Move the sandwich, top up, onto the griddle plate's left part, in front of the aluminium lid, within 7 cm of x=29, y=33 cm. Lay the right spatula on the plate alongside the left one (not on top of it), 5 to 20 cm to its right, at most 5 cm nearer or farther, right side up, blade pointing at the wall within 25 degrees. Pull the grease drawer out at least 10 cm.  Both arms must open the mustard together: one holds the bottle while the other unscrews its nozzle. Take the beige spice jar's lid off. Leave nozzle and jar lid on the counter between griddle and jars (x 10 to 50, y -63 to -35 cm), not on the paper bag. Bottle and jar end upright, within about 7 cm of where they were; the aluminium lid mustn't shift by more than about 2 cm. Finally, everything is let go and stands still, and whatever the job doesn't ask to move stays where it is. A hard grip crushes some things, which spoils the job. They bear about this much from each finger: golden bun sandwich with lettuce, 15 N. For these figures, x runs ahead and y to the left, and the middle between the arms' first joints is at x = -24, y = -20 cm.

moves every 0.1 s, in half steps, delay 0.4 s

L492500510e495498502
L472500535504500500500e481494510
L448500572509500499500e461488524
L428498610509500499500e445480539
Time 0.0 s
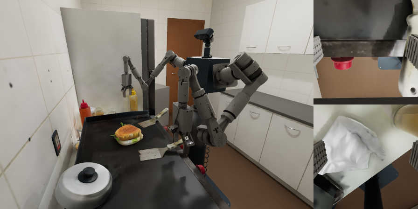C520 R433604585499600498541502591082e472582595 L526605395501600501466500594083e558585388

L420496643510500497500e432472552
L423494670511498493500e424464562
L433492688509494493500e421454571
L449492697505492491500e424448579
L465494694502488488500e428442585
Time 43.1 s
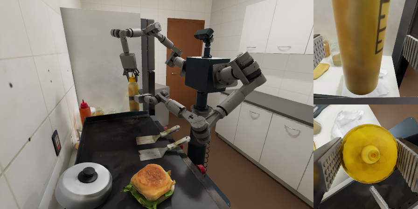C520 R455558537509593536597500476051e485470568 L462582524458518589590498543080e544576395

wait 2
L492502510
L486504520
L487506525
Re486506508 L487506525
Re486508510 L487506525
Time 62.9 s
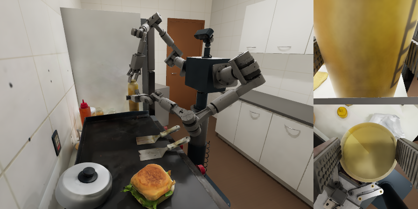C520 R453559537468593518552501586051e487455588 L453587539457518588590500544072e537576411

R500500500500500500492
R500500500500500500492
R500500500500500500492 L500500500501500498514
L502500501501500498510
L500498500500500500508
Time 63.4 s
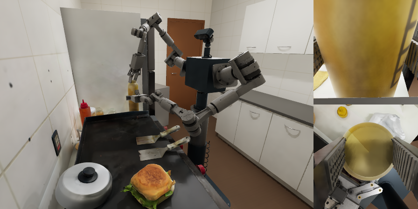C520 R454559536468593518552501586046e487455588 L453587539457518588590501544072e537576411

hold
hold
hold
hold
hold
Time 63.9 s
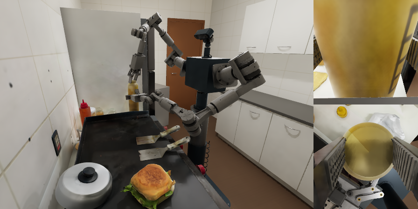C520 R453560537468593519552500586046e487455588 L453586540457517589590500544079e537575409

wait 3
L508496477e508500479
L529486432e529498432
L546480398e546494398
L541488413e544494416
L517498459e523498461
L503500491
hold
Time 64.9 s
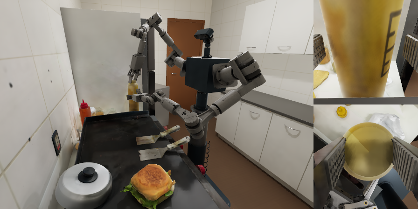C520 R454560537468593519552500586046e487455588 L458583531458517589590500543079e539575403

hold
hold
R492504510500502500490e498498506
R472514541501508503490e495494519
R451526582502514505490e494488538
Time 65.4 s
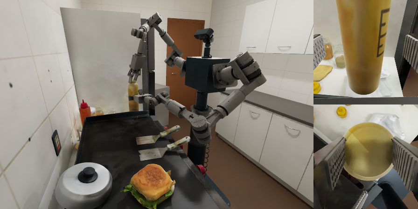C520 R454560537468593519552500586046e486455589 L461582523457517589590500544079e544574394

R436536621502520505490e493482555
R435544655501526503490e494480568
R446550682501530503490e495480577
R465552698502534501490e498482580
R490554696501534496490e501486577
R510550683500534496490e504488572
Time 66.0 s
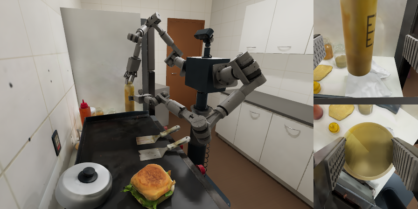C520 R441568560468592523563502577046e486452599 L461582523457517589590500544079e544574394

R524544654498530495490e505490562
R528534615497524497490e505494549
R522520568499514497490e504496529
R511506528e502498511
R500500504
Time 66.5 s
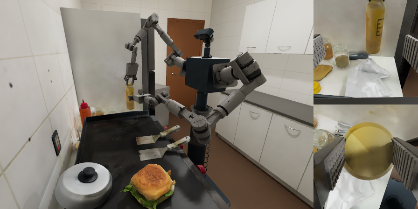C520 R438581609478592532584501555046e485449616 L461582523457517589590500544079e544574394

hold
hold
hold
hold
R500512500
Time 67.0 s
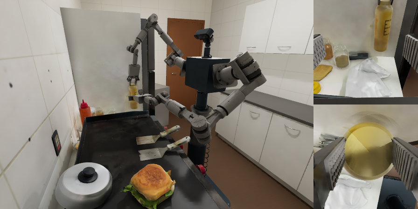C520 R441584617482593532587500549046e486448621 L461582523457517589590500544079e544574394

R500524500
R502528501
R502528501
R501530503
R501530503
R502528501
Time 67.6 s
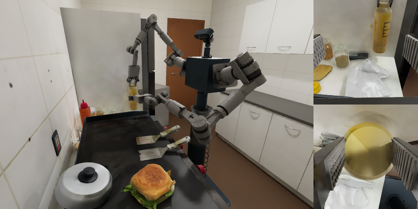C520 R440587616481593532587501549046e484450619 L461582523457517589590500544079e544574394

R502528501
R501528503
R501528503
R502528501500502500490
R502530501
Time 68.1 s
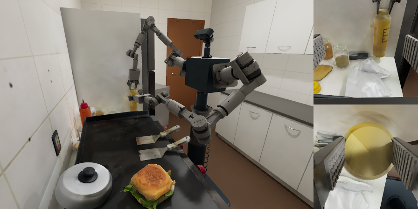C520 R440595617481593532587501549046e479453614 L461582523457517589590500544079e544574394

R501530503
R501528503
R502520501
R502514501
R502512501
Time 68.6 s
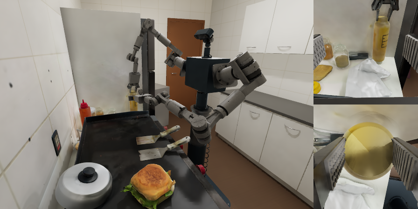C520 R441603616481593531587501549046e475457610 L461582523457517589590500544079e544574394

R499512502
R499508502500500500524
R502502501500500500524
R501500498500500500521
R500500500500500500507
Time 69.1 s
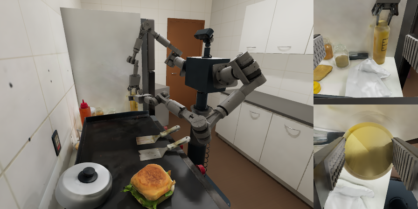C520 R441606616481593532587501549046e473460607 L461582523457517589590500544079e544574394

hold
hold
hold
R500488500500500500512
R500476500500500500512
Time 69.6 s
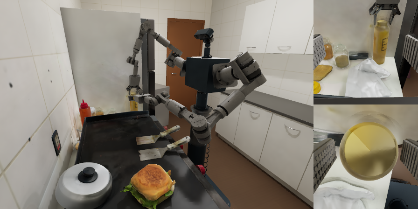C520 R440607617481593532587501549067e473460606 L461582523457517589590500544079e544574394

R498472499499500502510
R500472500
R500480500
R499480497
R500476500
R498472499
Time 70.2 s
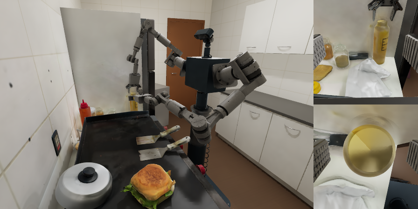C520 R440602617480593532587501549077e476457609 L461582523457517589590500544079e544574394

R499472497
R499480497
R498492499
hold
hold
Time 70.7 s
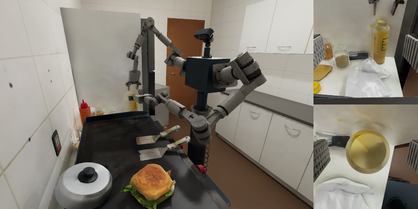C520 R441595617481593532587501549077e479454613 L461582523457517589590500544079e544574394

hold
R494502493e496504500
R476506478500496500500e485514494
R452514457499494502500e471528485
R432522437499494502500e458544476
R418532421497492501500e448558472
R413540413496494500500e442572472
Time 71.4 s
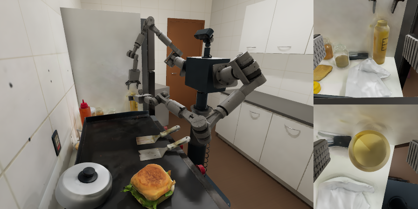C520 R438595615480593531587501550077e477455613 L461582523457517589590500544079e544574394

R413546411496498500500e439582473
R418552415494502498500e441592476
R427556426493506495500e446598480
R433560444493510495500e452600485
R444562462493514495500e459600491
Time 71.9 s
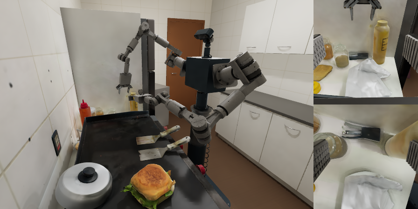C520 R417603594477593528584504554077e466470608 L461582523457517589590500544079e544574394

R456562482494518493500e465596496
R467558496495518492500e475586499
R477550504496516492500e483572500
R486538510498514495500e489554502
R493524506497508497500e495530502
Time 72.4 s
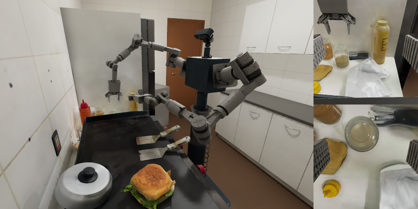C520 R400617581484596524589504546077e454494604 L461582523457517589590500544079e544574394

R499510504e497510501
hold
hold
hold
hold
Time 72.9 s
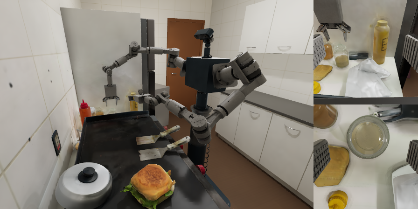C520 R396625582490597523593501537077e450507604 L461582523457517589590500544079e544574394

R499512504
R495522507
R497528508
R497528508
R497522508
R497522508
R497524508
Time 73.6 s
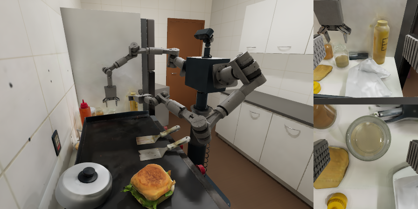C520 R395629583490597523593501537077e450509604 L461582523457517589590500544079e544574394

R497524508
R498522506
R499518504
R499516504
R499510504
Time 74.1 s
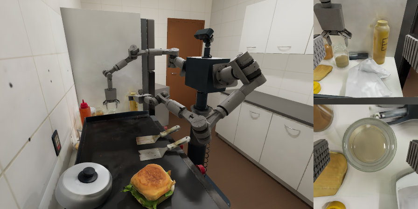C520 R394635585490597523593501537077e450514604 L461582523457517589590500544079e544574394

R501504503502500501494
R500502500502500501494
R501500498500500500494
R500500500500500500488
R500500500500500500488
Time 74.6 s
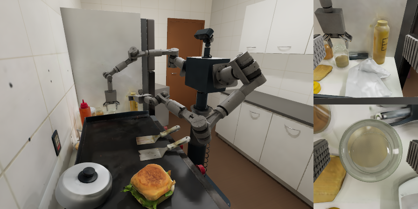C520 R394638586490597524593501537077e449517604 L461582523457517589590500544079e544574394

R500500500500500500488
R500500500500500500488
R500500500500500500494
R500500500500500500494
R501488498500500500494
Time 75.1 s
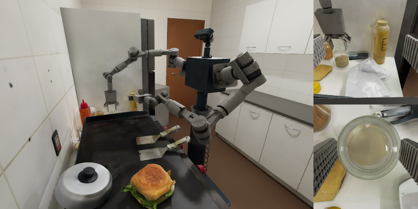C520 R394638585490597524593501537064e449517603 L461582523457517589590500544079e544574394

R501476496500500500504
R500472494
R500470496
R500470496
R499482497
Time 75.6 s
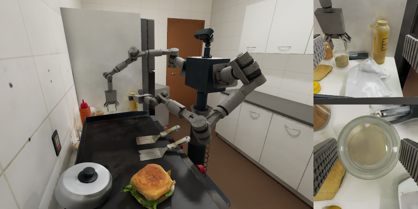C520 R395636585490597523593500537064e450515603 L461582523457517589590500544079e544574394

R500494500
hold
hold
hold
hold
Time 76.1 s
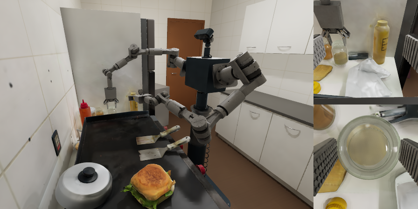C520 R395631584490597523593501537064e450511604 L461582523457517589590500544079e544574394

R502492488498496499500e501496496
R510472457496482499500e505476491
R521444420492466497500e512450485
R537418388490452498500e519426483
R554396371490440498500e528406482
R574378367490430498500e540392485
R594370377490424503500e550380491
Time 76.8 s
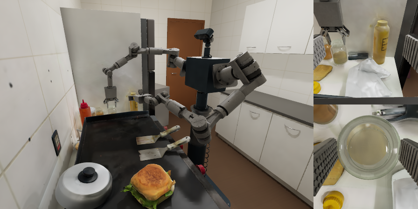C520 R397625577488597520587500549064e452504603 L461582523457517589590500544079e544574394

R611370394494420504500e561378497
R622374417500422506500e570386502
R622386440501426509500e573394510
R620404463503430510500e575404517
R608422484505440508500e572418520
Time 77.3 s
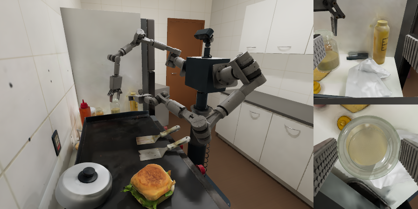C520 R420595544482598501537506593064e463479600 L461582523457517589590500544079e544574394

R591440497505452508500e563436519
R566458505504464506500e549454518
R537476503503478503500e529474513
R512490502501492503500e511490504
hold
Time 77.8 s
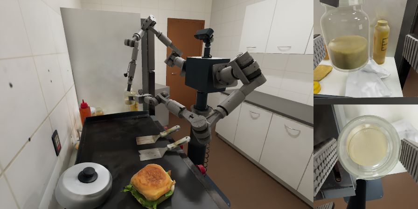C520 R448574536478597493482503598064e478457602 L461582523457517589590500544079e544574394

hold
hold
hold
hold
hold
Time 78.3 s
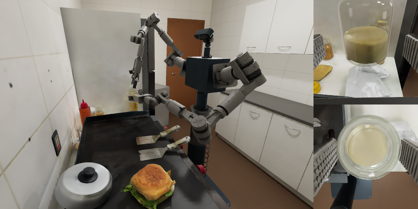C520 R455570537476597492469500595064e484452604 L461582523457517589590500544079e544574394

R500500500500500500490 L494502511
L490504522
L488506526
L488504527
L488504527
L492504523
L492504521
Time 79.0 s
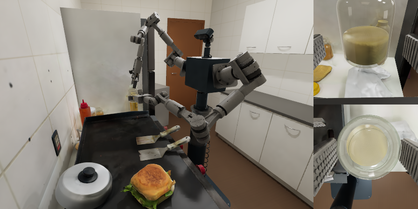C520 R455570537476597492469500595064e484452605 L460583526457517589590499544079e543575397

L489504524
L488504527
L488504527
L490504526
L492504521
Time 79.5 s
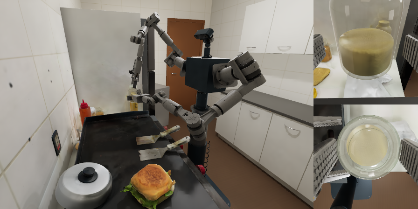C520 R455570537476597492469500595064e484452605 L457584532457517589590499544079e540575403

L496502511500500500460
L499500504500500500460
L500500500500500500460
L500500500500500500460
L500500500500500500460
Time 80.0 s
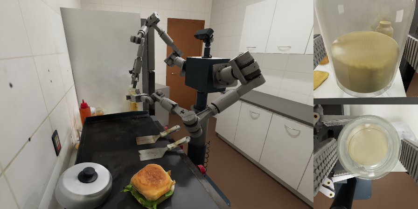C520 R454570537476597492469500595064e484452605 L454585538457517589590500544078e537575408

R500488500
R500476500
R501474498498502499490
R491480495
R484482492 L500504500
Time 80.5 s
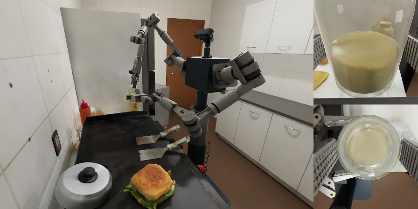C520 R454569537476597492469500595064e484451605 L454585538457517589590500544078e537575408

R484486492 L499496502
R486488493
R488490493
R487492495
R487494495
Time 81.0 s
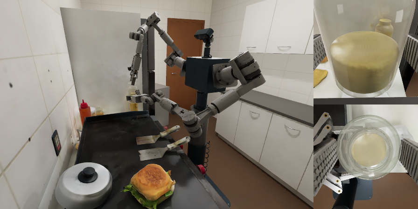C520 R452563535476597491469501595064e484451606 L454587538457518589590499544078e537575408

R489496494
R491498497
R491498497
R491498497
R493498495
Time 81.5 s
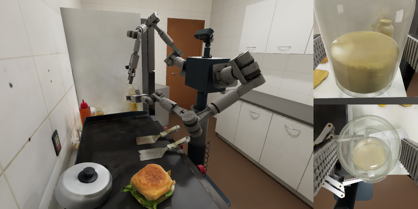C520 R448561533476597491469501595064e484452606 L454587538457518588590500544078e537575408

R492500497
R492500497
R494498498
R496498499
R496500499
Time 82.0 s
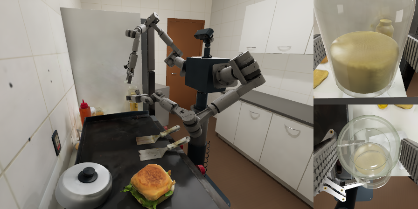C520 R446560533475597491469501595064e483452605 L454587538457518588590500544078e537575408

R496500499
R496500499
R496500499
R496498499
R496498499
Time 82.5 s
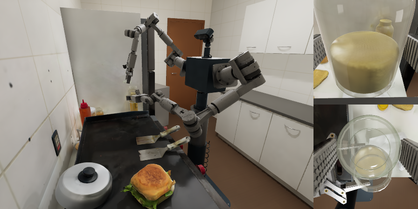C520 R445560532475597491469501595064e482453605 L454587538457518588590500544078e537575408

R496500499
R496500499
R496500499
R494500498
hold
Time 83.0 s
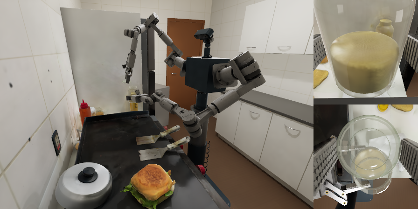C520 R444559531475596491469501595064e482453604 L454587538457518588590500544078e537575408

hold
hold
hold
hold
R492510499e495506496
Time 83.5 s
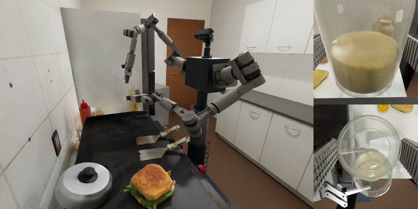C520 R443559531476597491469501595064e480456603 L454587538457518588590500544078e537575408

R469540493498504499490e478524485
R440584489497508497490e455550471
R419628496499510497490e435578461
R405664508499512497490e425602460
R405694521500512496490e422624463
R408714541503512499490e424640468
R423724559504510500490e436650477
R445720574504508500490e449650488
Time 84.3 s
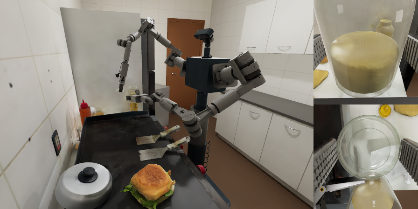C520 R426584528476597489476505597064e470470597 L454587538457518588590500544078e537575408

R464704581504506500490e462640499
R482674577504504500490e475622504
R494630562e487594506
R502580541e493558506
R500530517e497522501
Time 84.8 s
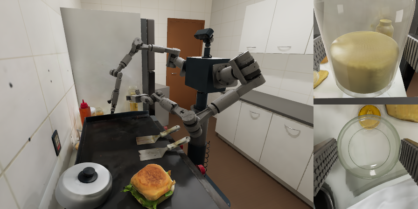C520 R407633541475596492483503599064e455501592 L454587538457518588590500544078e537575408

R500506504
hold
hold
hold
R500512500502500501490
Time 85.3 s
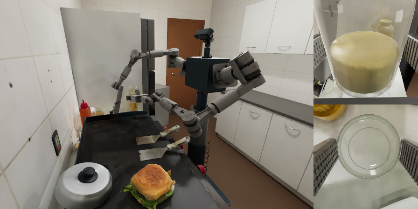C520 R405657552475597495485501599064e452519592 L454587538457518588590500544078e537575408

R502524501
R503524499
R502522501
R500520500
R502522501
R503516499
